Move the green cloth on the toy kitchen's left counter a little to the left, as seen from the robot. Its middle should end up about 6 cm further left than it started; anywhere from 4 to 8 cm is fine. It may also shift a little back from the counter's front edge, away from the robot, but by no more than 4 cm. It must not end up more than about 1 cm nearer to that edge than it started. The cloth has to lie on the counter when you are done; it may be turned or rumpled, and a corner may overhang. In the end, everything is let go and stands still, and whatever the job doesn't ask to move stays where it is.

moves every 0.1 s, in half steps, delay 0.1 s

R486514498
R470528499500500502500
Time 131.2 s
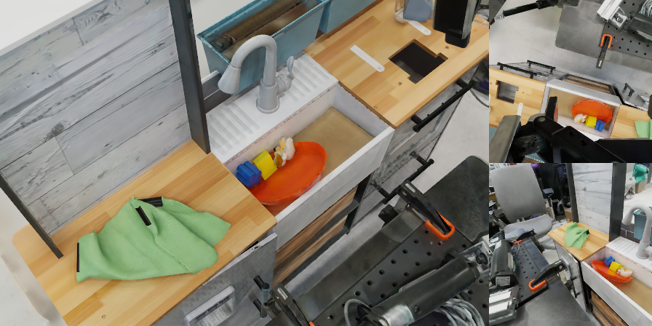C559 R560600355525597504446517418089e604516252

R442556498500502504500
R416578497499504508500
R392602496499506510500
R378616496499508510500
R372626496499508510500
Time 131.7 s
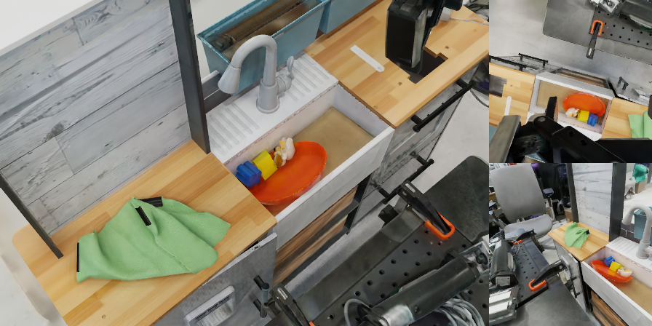C559 R546613354521598503445515418089e599516259

R370630495499508512500
R369632497499508512500
R369630499499508512500
R371630500499508512500
R369630501497510512500
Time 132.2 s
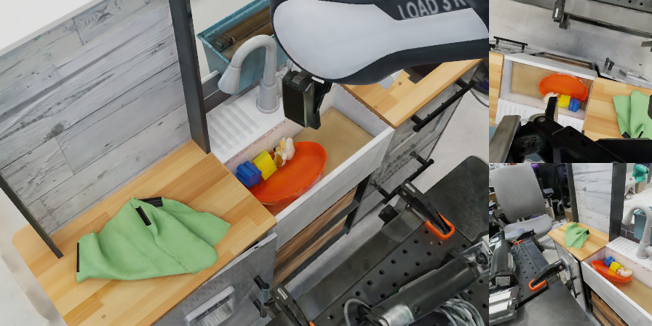C559 R524637352515599503442511419089e586516273

R367630503497510512500
R364632507497510512500
R364634509497508512500
R364638511497508512500
R366640511497508512500
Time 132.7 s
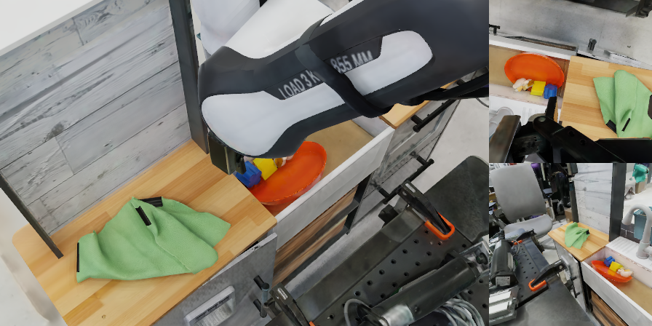C559 R504658351509600502440507421089e571522288

R366644511499510512500
R368646511499510512500
R370650514499510512500
R376652514499508510500
R377656516499506508500
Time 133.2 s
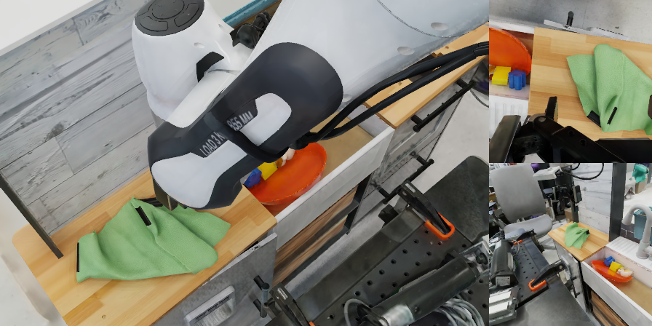C559 R484684350503600500437502423089e552538302

R389650520500504504500
R399642521
R415624525
R428608528
R443584528504504502500
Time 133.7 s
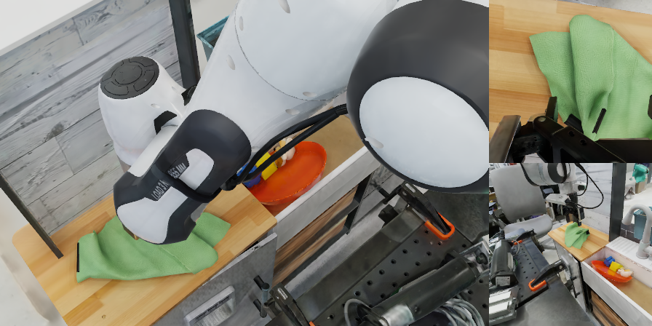C559 R468709349501600498436499423089e538559310

R455566527506504503500
R465544526506504503500
R473530523
R480516520
R484508516
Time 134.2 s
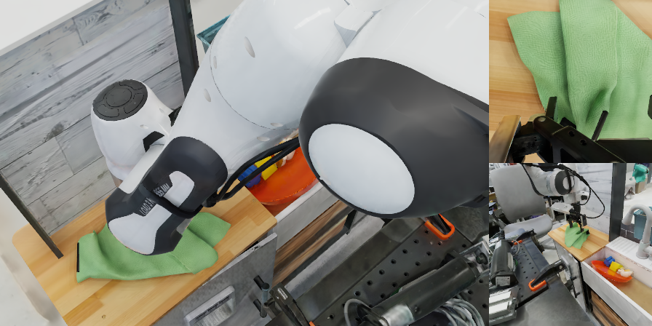C559 R463720351500600498435499424089e533570312

R486502515
R489500513
R489500513
R490500513
R493502511
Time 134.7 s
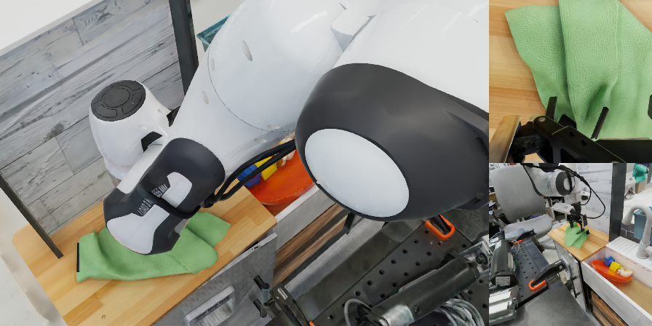C559 R462720352500600499435499424089e532571312

R495502508
R498502504
hold
hold
hold
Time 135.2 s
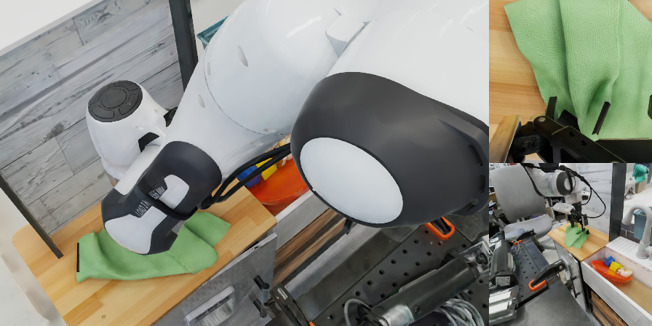C559 R461720353500600500434500425089e532572311

hold
R504504498500498500500
R506510497500496500500
R506514497
R506518497
R506520499
R504520500
R502520500
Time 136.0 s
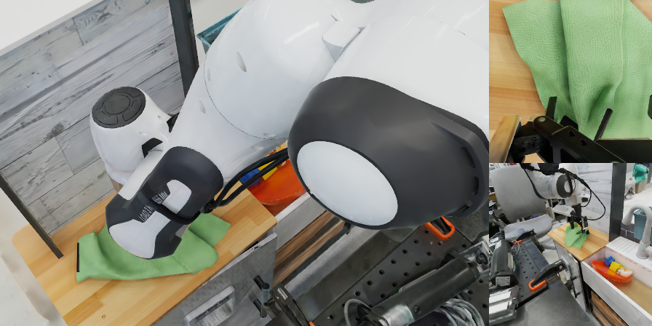C559 R462723352500600500435500424089e531574312

R500520502
R498522502
R498522502
R498522502
R498518502
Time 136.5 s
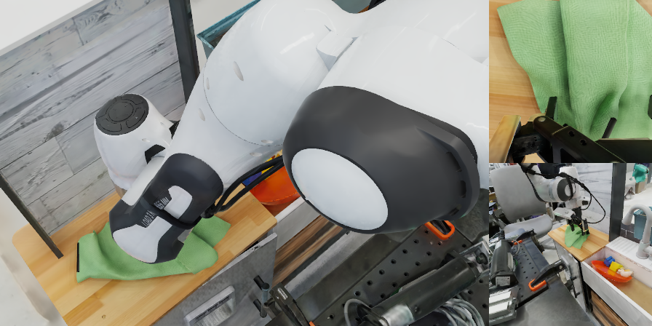C559 R462727352500600500435500424089e531576312

R498518502
R498518504
R498518504
R500522502
R500526502
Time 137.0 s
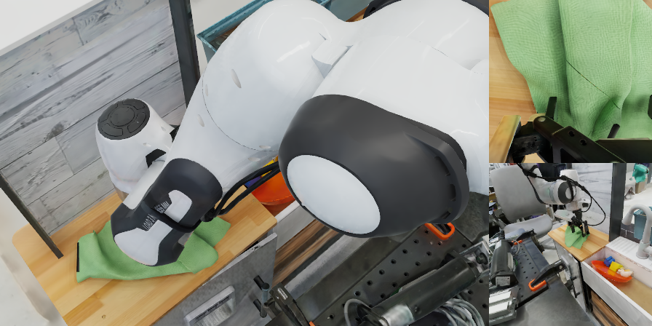C559 R462729352500600500435500424089e530579312

R500528500
R500500500500500500500
hold
hold
hold
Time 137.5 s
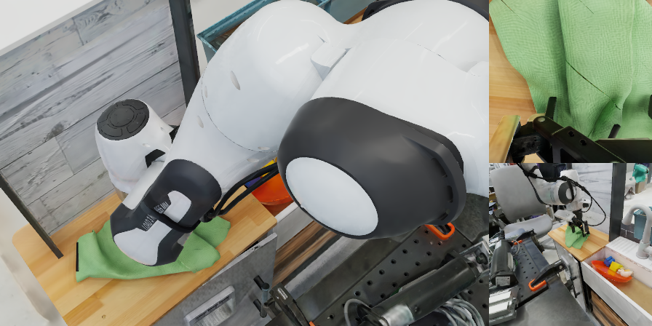C559 R462730353499600500435500424089e530580312

R498516496500492500500
R494530495500486500500
R479530488500474500500
R466528478498466500500
R451528466498460500500
R441528455496456500500
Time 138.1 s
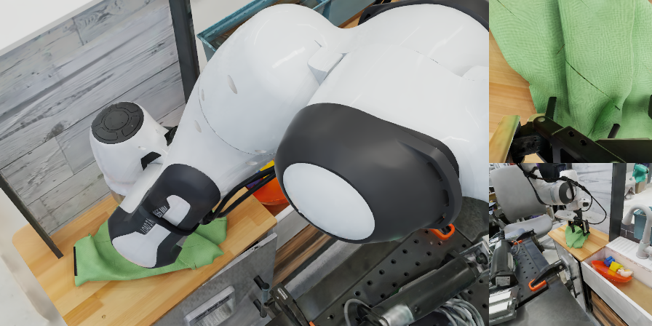C559 R459730353499600502443501418089e529581312

R435528448496460498500
R435528448494466497500
R449528456494474497500
R460528465494482497500
R478514477494488497500
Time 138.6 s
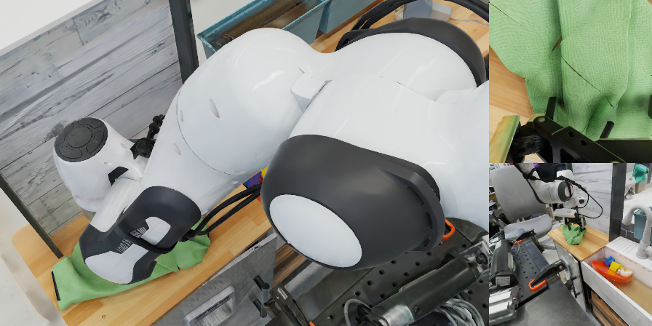C559 R448730346498600502460502408089e527585309

R492500483494492497500
R504454478494494497500
R515408472494494497500
R533370453494494495500
R555342436494494495500
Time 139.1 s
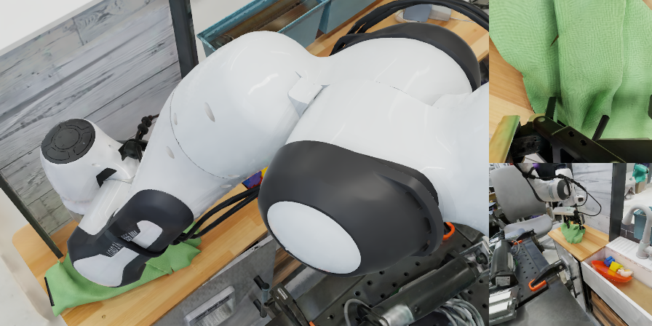C559 R444726345497600502462501407089e526583308

R559370440495496493500
R558410450495498493500
R552450466495500493500
R543478475497500494500
R532488481496500496500
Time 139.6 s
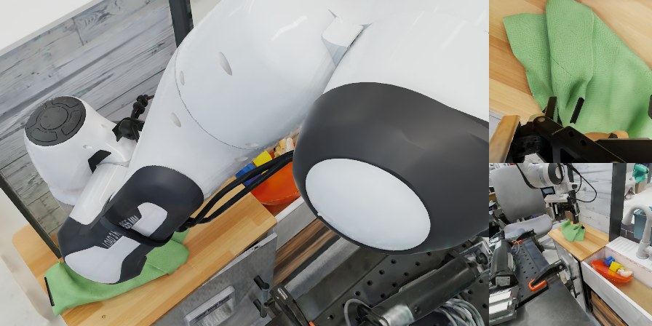C559 R448710339498600502464501407089e530567305

R526488487
R517484492
R511484495
R504488496
R500494496
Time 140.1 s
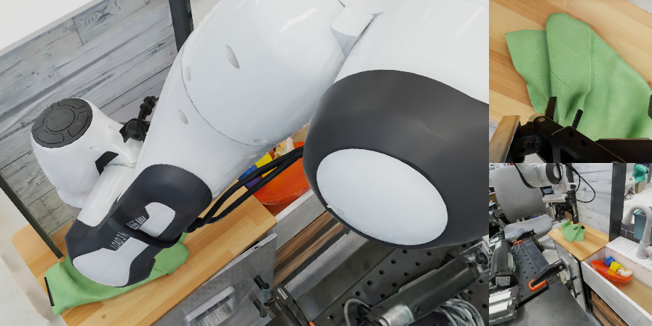C559 R451709337500600501464500407089e531564305

hold
R498504500
R498506502
R498504502
R496504502
R496504502
R496504502
R496504502
R496504502
R496504502
R496504502
R496504502
R496504504
R496502504
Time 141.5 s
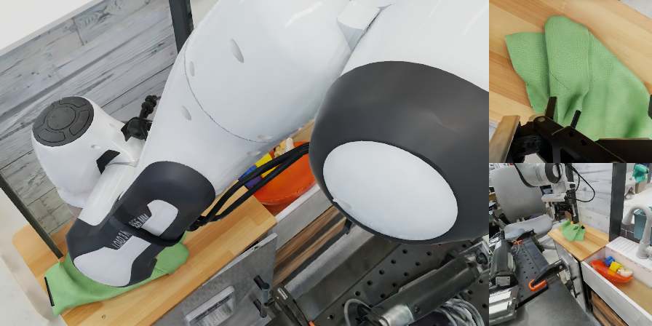C559 R452708336499600500464500407089e532563305

R496502504
hold
hold
hold
hold
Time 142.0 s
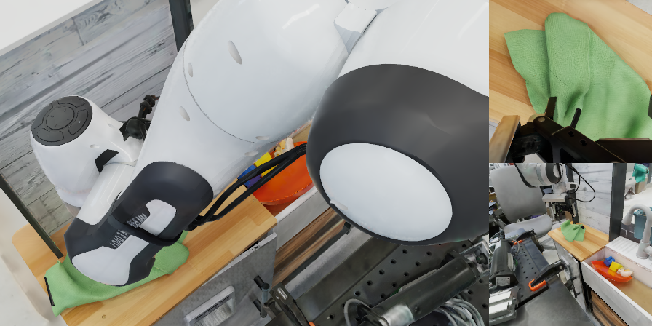C559 R451708337499600500464500407089e531564305

hold
hold
hold
hold
hold
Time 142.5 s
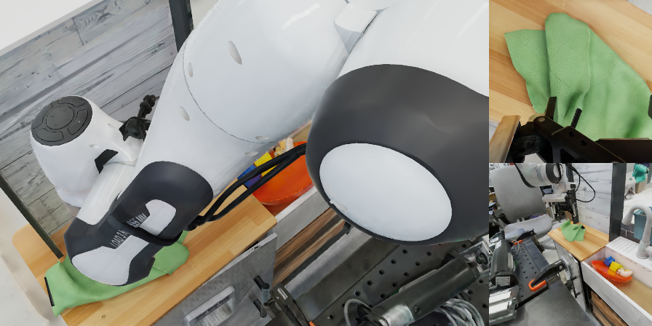C559 R451708337499600500464500407089e531564305

hold
hold
hold
hold
hold
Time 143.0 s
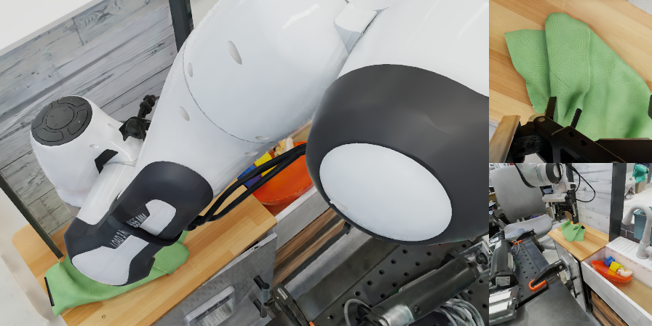C559 R451708337499600500464500407089e531564305

hold
hold
hold
hold
hold
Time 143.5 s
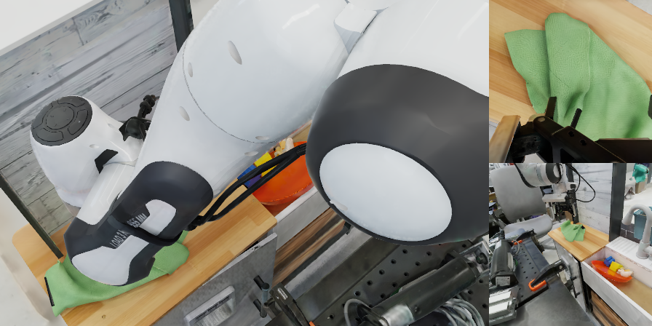C559 R451708337499600500464500407089e531564305

done
